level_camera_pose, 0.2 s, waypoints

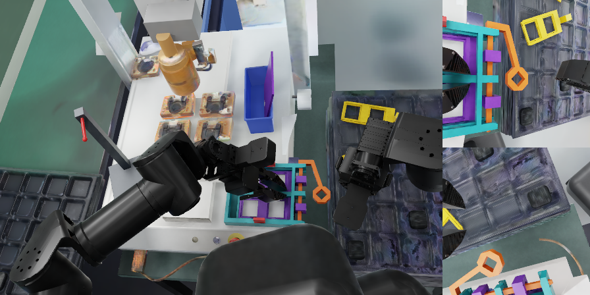R 135 895 375, 2 99 15, -90 -5 44, 26. L -33 929 388, 59 80 -5, -11 1 -99, 11. Camera 967, -15 86 48, 98 18 0
R534724344502599515410495544026 L492732347559580495489501401011

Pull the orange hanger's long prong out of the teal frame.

R519724349501598519400501497020 L492732347560580494489500401000
